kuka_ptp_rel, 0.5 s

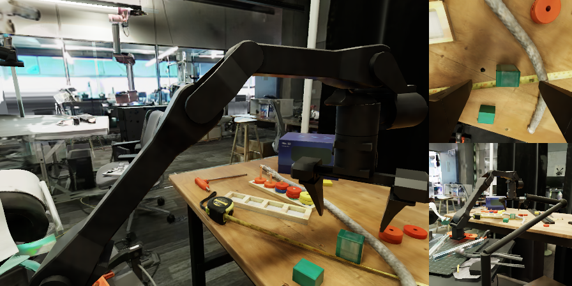R joints -20 132 128 -84 0 -37, 423 -156 72, 4 -2 -100, 29 -96 3, 86. Camera 36 -327 283, 54 81 -21, 83 -56 -2

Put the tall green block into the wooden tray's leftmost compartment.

PTP_REL {A1 -0.37, A2 0.56, A3 -0.44, A4 0.21, A5 -0.36, A6 -0.20}
GRIP(55.1)
